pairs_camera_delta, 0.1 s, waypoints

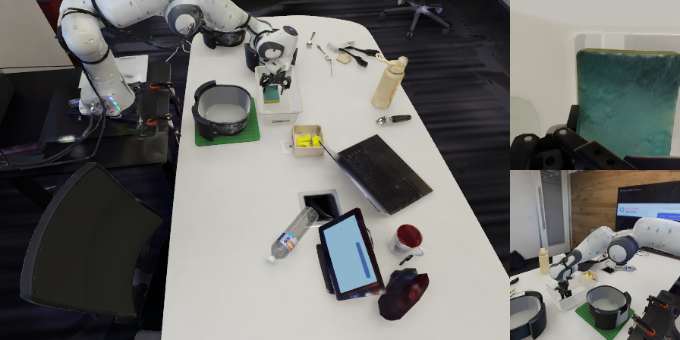R 87 -390 1577, -19 55 81, 98 6 18, 88. Camera 1120, 0 -55 -83

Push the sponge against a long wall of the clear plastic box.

position x=-2 y=-2 z=-4 rotation rx=+0.2 ry=+0.1 rz=+0.3 grip=-10
